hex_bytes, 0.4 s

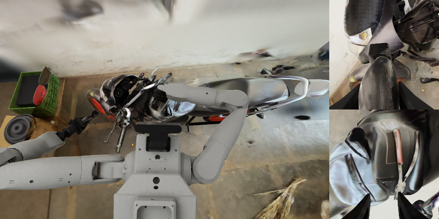R -8 1134 485, 1 99 12, -88 -5 48, 33. L -523 1128 323, 42 58 70, 65 35 -68, 43. Camera 2316, 1 94 34, 100 -1 0

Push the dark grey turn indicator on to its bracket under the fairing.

82A8F398280F74472E9E456B80A94E76D7E6683FFF
